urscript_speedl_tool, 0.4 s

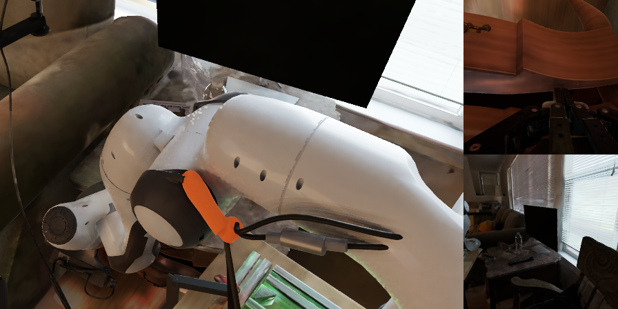R -189 997 628, 14 85 51, -92 -8 37, 0. Camera 875, 8 73 68, 99 -10 0

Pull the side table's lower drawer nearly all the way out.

speedl(in_tool([0.082, 0.000, -0.042, -0.06, 0.34, 0.03]), a=5)
rq_move(255)
